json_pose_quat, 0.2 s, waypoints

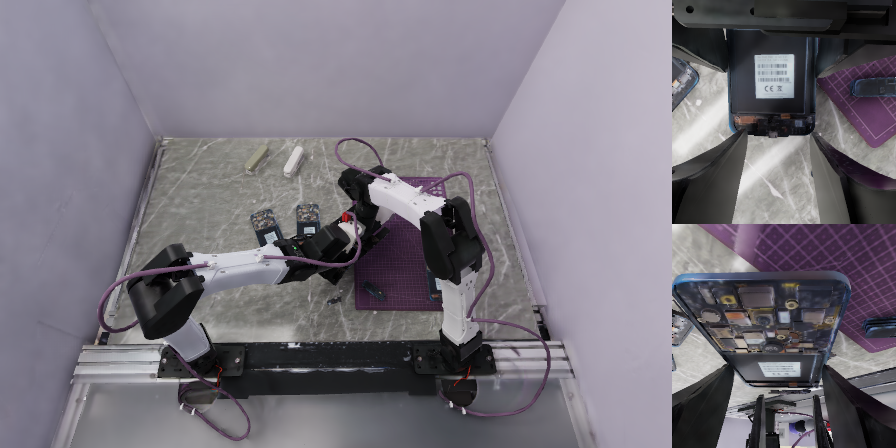R 280 -55 64, -12 10 -99, -70 -72 1, 71. L 229 -15 82, 49 -43 -75, -68 -74 -2, 52. Camera -181 10 954, 52 -3 -85, -1 -100 3
{"right": {"position": [0.280, -0.055, 0.064], "rotation": [0.022, -0.924, 0.375, 0.072], "gripper": 0.071}, "left": {"position": [0.229, -0.015, 0.082], "rotation": [0.119, 0.871, -0.343, 0.330], "gripper": 0.052}}

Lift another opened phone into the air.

{"right": {"position": [0.280, -0.054, 0.064], "rotation": [0.023, -0.924, 0.375, 0.072], "gripper": 0.031}, "left": {"position": [0.230, -0.017, 0.097], "rotation": [0.127, 0.867, -0.340, 0.341], "gripper": 0.051}}
